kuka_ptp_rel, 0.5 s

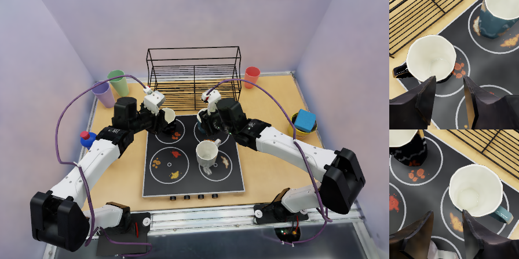R joints 41 80 60 -9 5 3, 322 -37 195, 69 51 -51, 58 -81 -1, 39. L joints -19 72 54 -13 21 12, 339 135 206, 65 -60 -47, -68 -74 1, 39. Camera -129 27 879, 52 -2 -85, -7 -100 -2

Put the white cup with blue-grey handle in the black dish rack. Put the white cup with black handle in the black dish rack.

R: PTP_REL {A1 -0.36, A2 -0.15, A3 -0.17, A4 -0.11, A5 -0.41, A6 -0.20}
R: GRIP(37.7)
L: PTP_REL {A1 0.03, A2 -0.07, A3 -0.12, A4 0.10, A5 0.02, A6 0.04}
L: GRIP(38.3)
